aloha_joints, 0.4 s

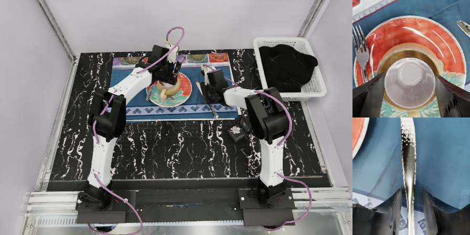R joints 22 119 72 -1 1 2, 462 -125 21, 63 22 -74, 33 -94 0, 26. L joints -25 129 106 -22 0 0, 524 55 106, 65 -31 -70, -43 -90 0, 63. Camera -196 4 982, 50 2 -87, -1 -100 -3
[-0.442, 2.244, 1.851, -0.391, 0.002, -0.006, 0.75, 0.377, 2.079, 1.258, -0.021, 0.026, 0.030, 0.31]

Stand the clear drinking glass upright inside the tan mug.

[-0.438, 2.240, 1.807, -0.337, 0.014, 0.000, 0.62, 0.382, 2.077, 1.244, -0.035, 0.028, 0.035, 0.31]
